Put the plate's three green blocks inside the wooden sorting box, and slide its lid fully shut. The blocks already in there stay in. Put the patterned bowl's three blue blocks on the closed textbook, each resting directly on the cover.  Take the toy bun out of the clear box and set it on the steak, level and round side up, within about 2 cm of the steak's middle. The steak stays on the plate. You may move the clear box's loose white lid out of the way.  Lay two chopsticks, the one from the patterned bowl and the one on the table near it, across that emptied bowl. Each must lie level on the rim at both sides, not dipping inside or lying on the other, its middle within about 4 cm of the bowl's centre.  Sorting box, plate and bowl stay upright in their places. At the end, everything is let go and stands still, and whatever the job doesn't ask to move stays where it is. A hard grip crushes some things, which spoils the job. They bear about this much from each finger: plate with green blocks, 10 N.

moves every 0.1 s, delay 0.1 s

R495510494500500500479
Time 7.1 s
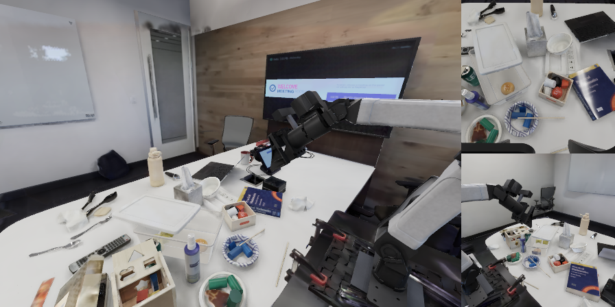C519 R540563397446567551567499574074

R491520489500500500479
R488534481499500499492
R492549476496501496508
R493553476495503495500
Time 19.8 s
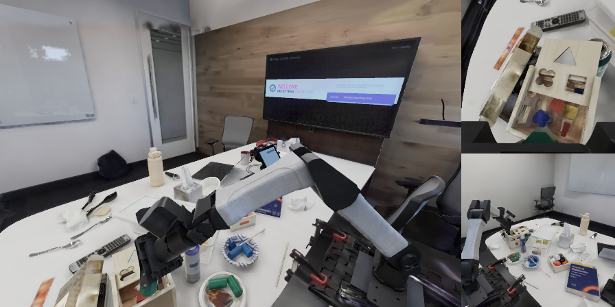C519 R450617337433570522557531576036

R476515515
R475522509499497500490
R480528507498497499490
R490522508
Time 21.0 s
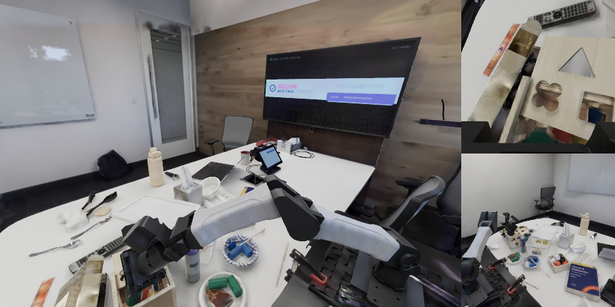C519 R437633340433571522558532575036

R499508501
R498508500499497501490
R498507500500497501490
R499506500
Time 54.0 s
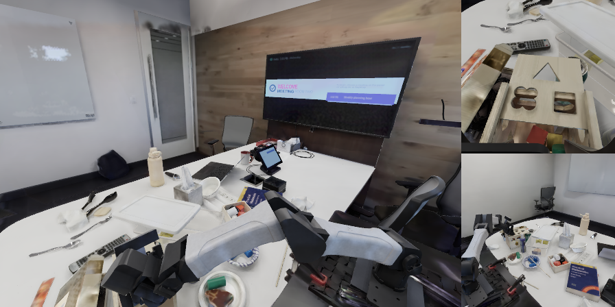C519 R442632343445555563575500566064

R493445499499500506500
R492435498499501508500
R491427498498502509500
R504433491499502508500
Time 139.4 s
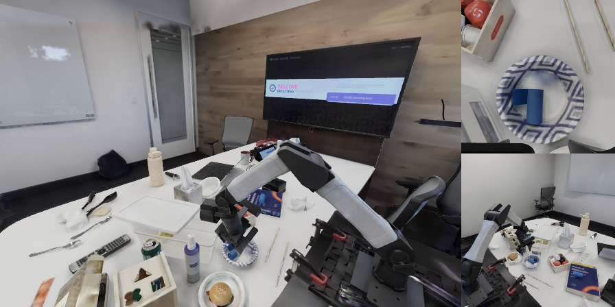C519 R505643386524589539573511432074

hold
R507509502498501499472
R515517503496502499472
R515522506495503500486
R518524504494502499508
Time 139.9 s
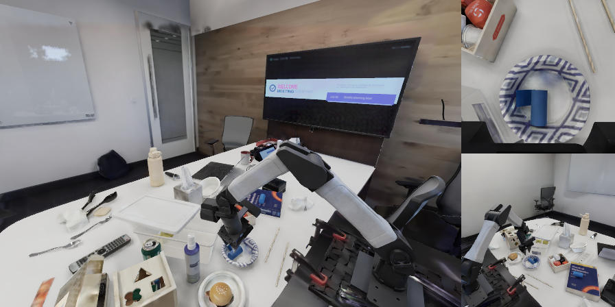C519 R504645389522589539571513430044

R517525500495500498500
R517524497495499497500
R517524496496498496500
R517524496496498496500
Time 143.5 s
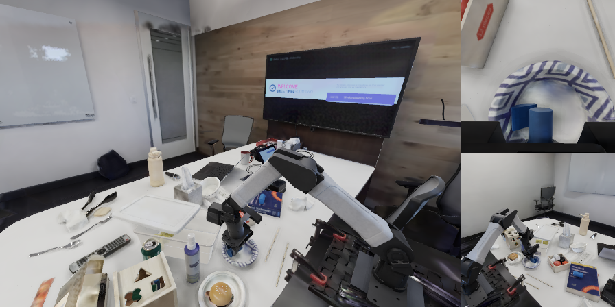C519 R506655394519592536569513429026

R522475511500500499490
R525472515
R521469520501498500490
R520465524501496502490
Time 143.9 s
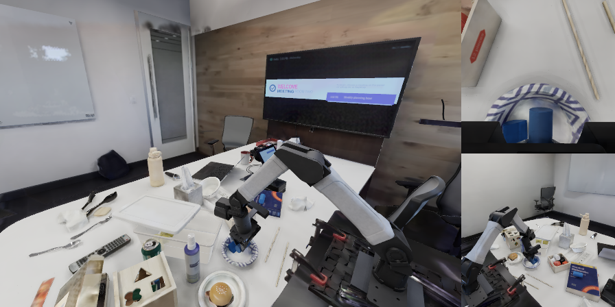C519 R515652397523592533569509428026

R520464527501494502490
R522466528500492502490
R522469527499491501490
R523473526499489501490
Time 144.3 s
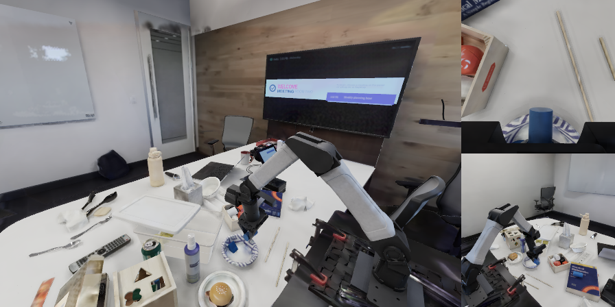C519 R523645406521592534571509430026

R522475526499489501490
R517473530500488502490
R511470534501488503490
R503471529502490504490
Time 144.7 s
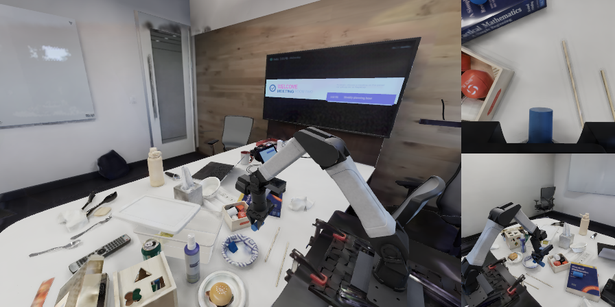C519 R531642415519592533576507435026

R505479528501489502490
R508487531500489501490
R505488525500491502490
R509491528500491501490
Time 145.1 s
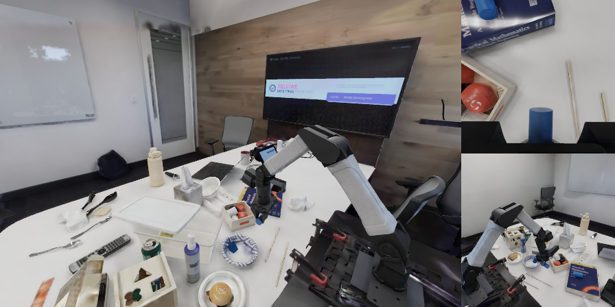C519 R537640423517593532581506441026

R512494529499490500490
R514496535499489500490
R518497538499488500490
R519499537498488499490
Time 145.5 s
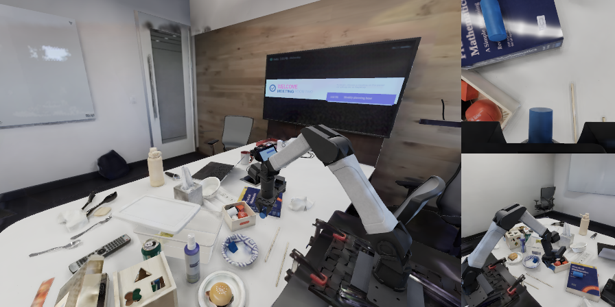C519 R542639432515593532585505447026

R517500537498487499490
R516501536498487499490
R517501534498488499490
R518502534498489499490
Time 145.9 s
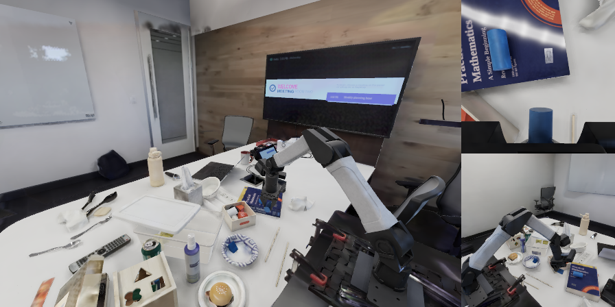C519 R550640445513594532589504455026

R518503534498489499490
R517503535498490499490
R518504535498491499490
R516504533499493500490
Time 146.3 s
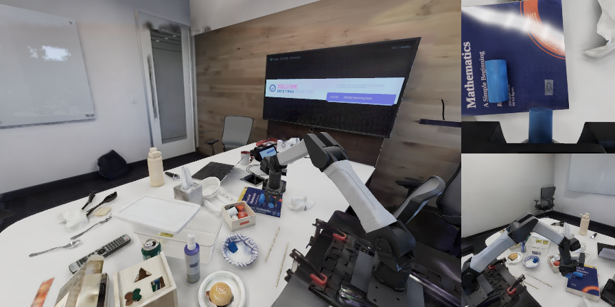C519 R557642456512594531592501462026

R514503529500495501490
R510503524500496501490
R506503519500497501490
R503504516500497501490
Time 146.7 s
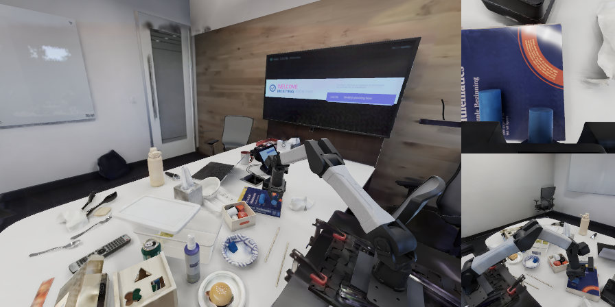C519 R562644465510594531594501465026

R502504512
R502503510
R502501507
R500502506
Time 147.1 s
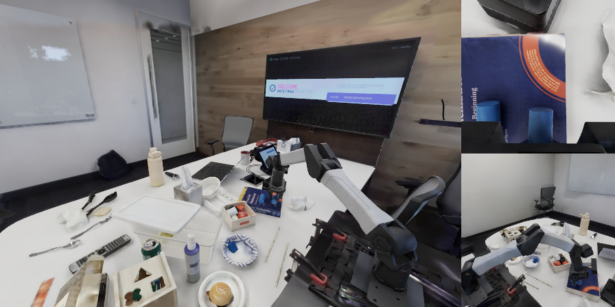C519 R563646469510594531594501466026

R499503506
R498505505
R498506504
R499504502
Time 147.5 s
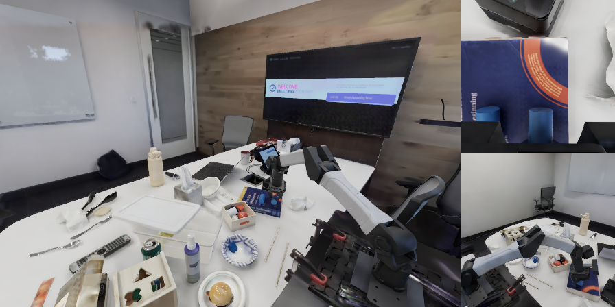C519 R563648471509594532594502467026

R499501502
R499499502
hold
hold
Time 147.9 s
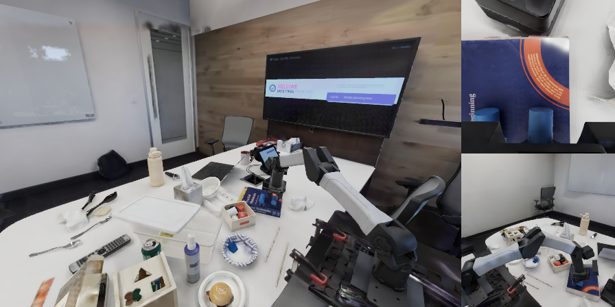C519 R563649471509594532594502467026

hold
hold
hold
hold
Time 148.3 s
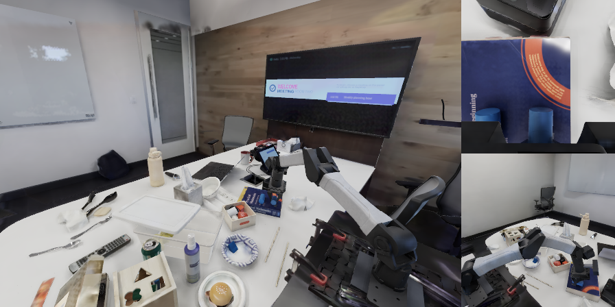C519 R563649471509595531594502467026

hold
hold
hold
R500500500500500500529
R500500500500500500529
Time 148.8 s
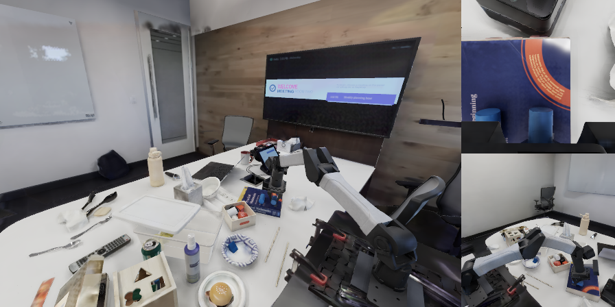C519 R563649471509595531594502467027

R500500500500500500527
R500500500500500500506
hold
hold
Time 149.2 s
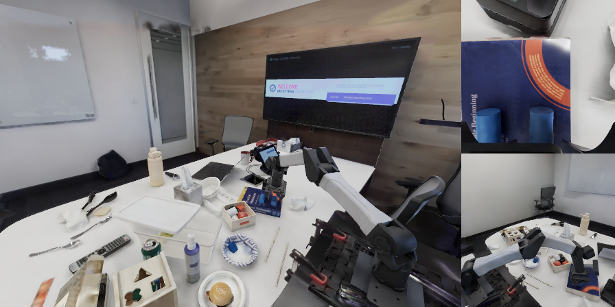C519 R563648471509595531594502467055

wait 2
R499486502502500500500
R497471504504500501500
R494470494503500501500
R490470484502500500500
R486472474502499500500
R481475468502499500500
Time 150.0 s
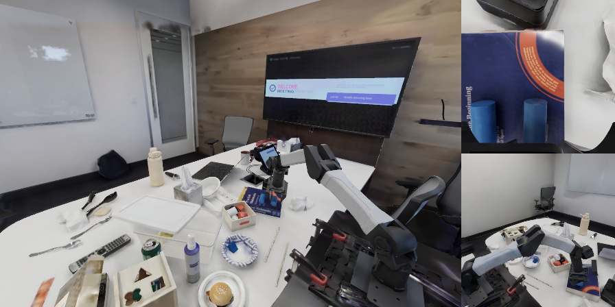C519 R564647467509595529594501467055

R479478468
R478478467
R481476467504500500500
R483474464505499500500
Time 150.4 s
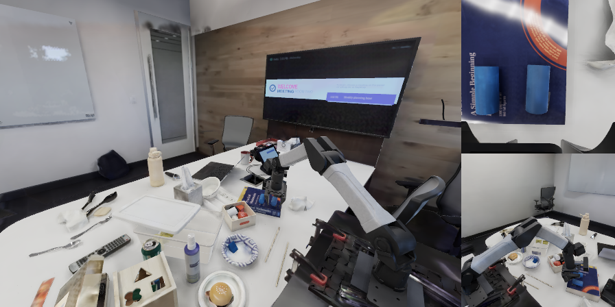C519 R560646456509596527595500470055

R482473465507496500500
R481475464509493499500
R481477462510490498500
R482480460511487497500
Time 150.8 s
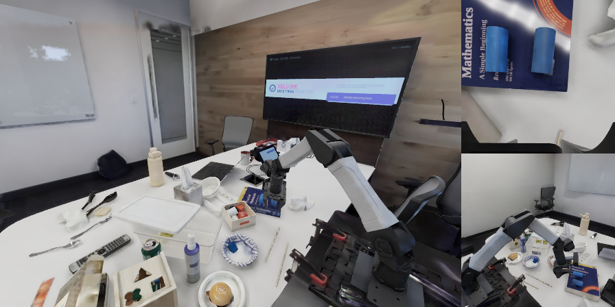C519 R555643444507595532597501475055

R484482460511485497500
R485483460511483497500
R485484461511482497500
R485484461512481497500
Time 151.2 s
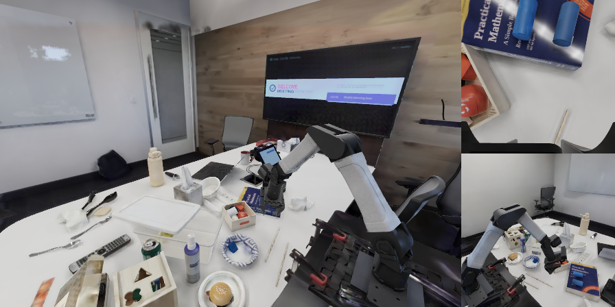C519 R549641432502591541600502491055

R485485461513480498500
R485486460513480498500
R486488460513480498500
R486489460512479499500
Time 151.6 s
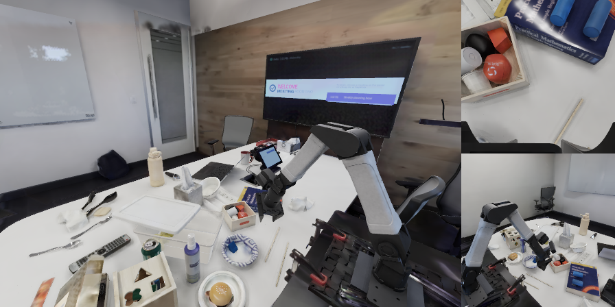C519 R543640421493586550599503510055

R486489460512479499500
R486490461512479500500
R485490461512480501500
R485491460512480501500
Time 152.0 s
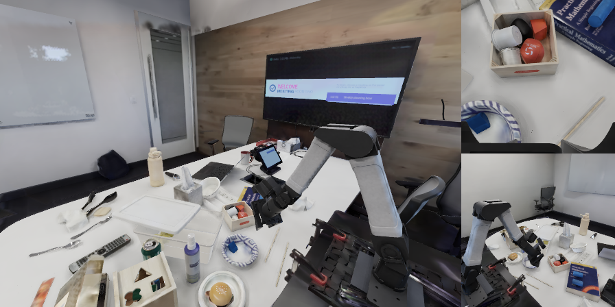C519 R536639408477579557593502535055

R485492461511481502500
R487500461509482501500
R489507461508483499500
R496507471505489498500
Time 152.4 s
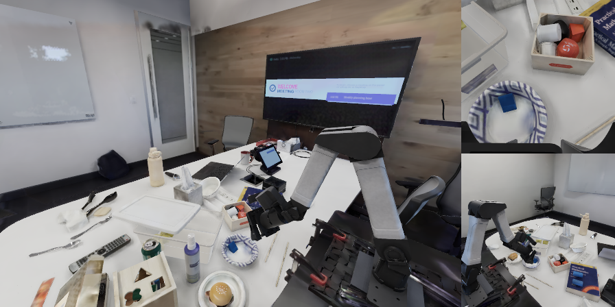C519 R528639397461571559584501555055

R494511475505490498500
R488510479506490500500
R490508482505492500500
R491509491504494499500
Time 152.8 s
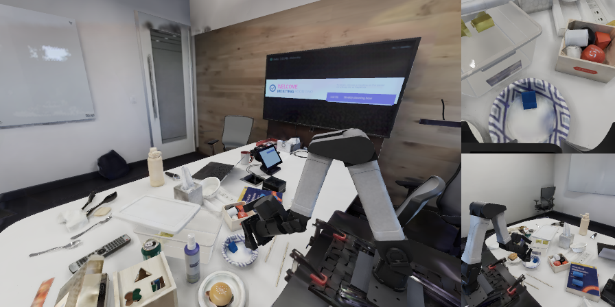C519 R522642391452567557576500565055

R490506503504496501500
R485505507504496502500
R483501508504496503500
R485498505503497503500
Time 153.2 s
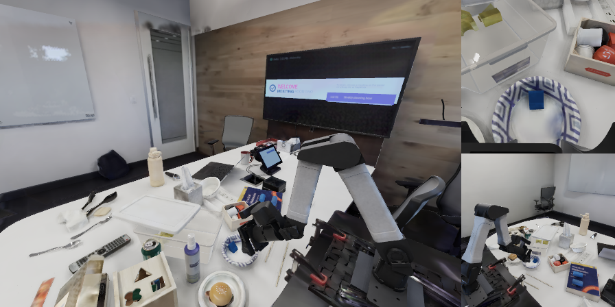C519 R519645391449565556573498568055

R490499504502498503500
R493500505
R494501506
R495501507
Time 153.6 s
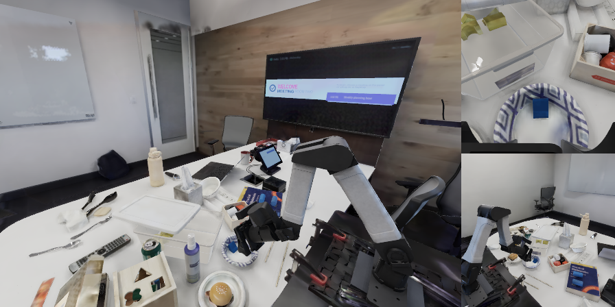C519 R516647392447564556572498570055

R494500507
R494500506
R495498504
R496497502
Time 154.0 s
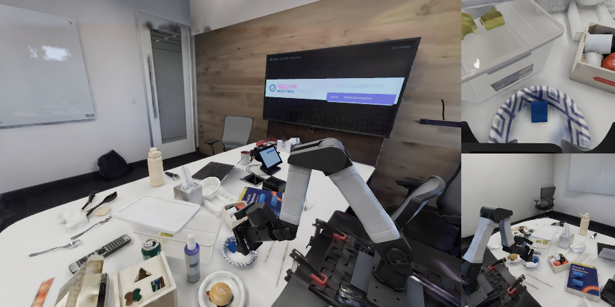C519 R515649394447564556572498570055

R497495501
R498496501
R498496501
R498496501
R499497500
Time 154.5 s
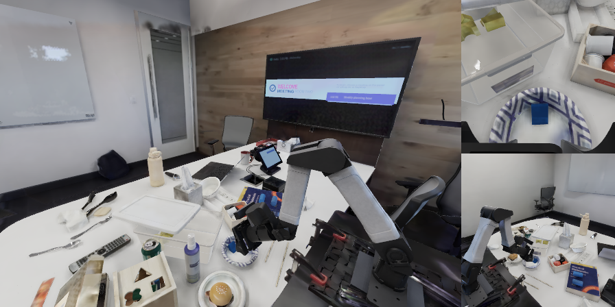C519 R514648395447563556572498570055

R500497500
R500498500
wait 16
R498501503500499500491
R495505506499498500491
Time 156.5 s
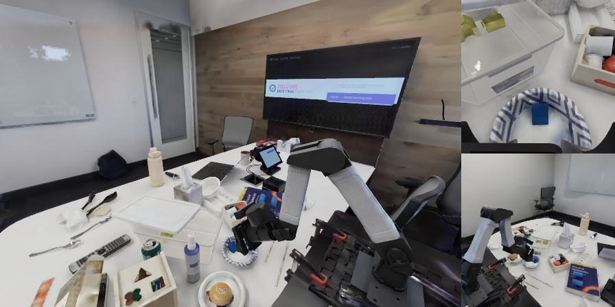C519 R514648395446563556572498570051

R494507508499497500500
R492509508499497500500
R490511507499497499500
R491515506499497499500
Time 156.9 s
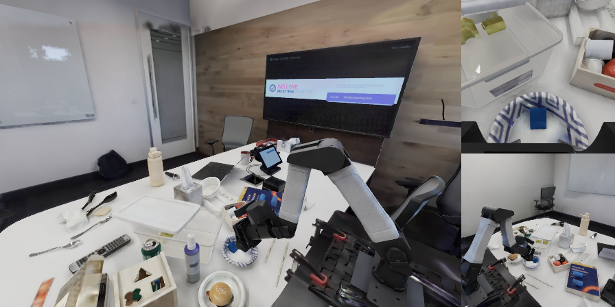C519 R513648397445562555570499571046

R494518505498497498500
R496519505498497498500
R496516504498497498500
R496513502
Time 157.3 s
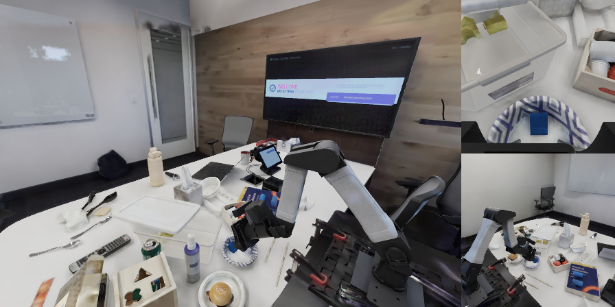C519 R512650399443563554569500573046

R496511501
R498512500
R498512500
R500510500
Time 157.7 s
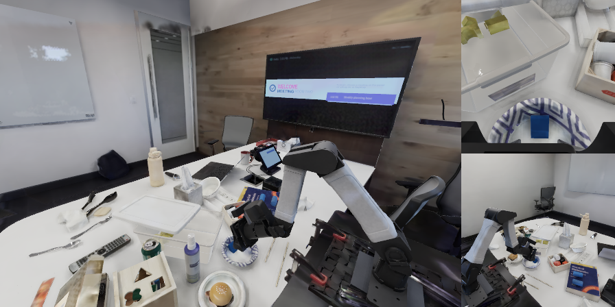C519 R511651399443563552568500574046

R500506500
R500503500
hold
hold
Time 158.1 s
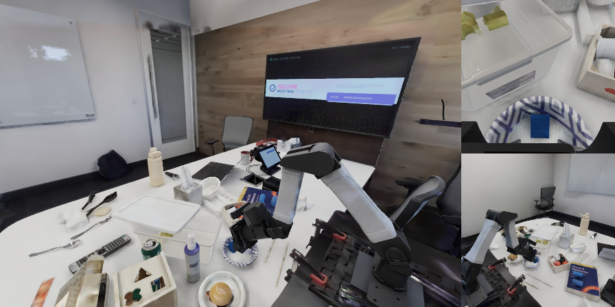C519 R511652399443564552568500574046

R497503503
R493504507
R491506509
R491507509
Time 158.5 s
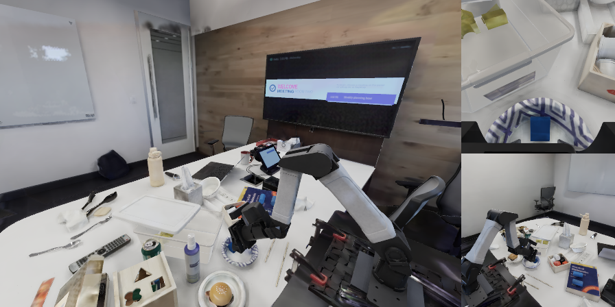C519 R509654400443564552568500574046

R493508507
R494508505
R496507504
R496506504
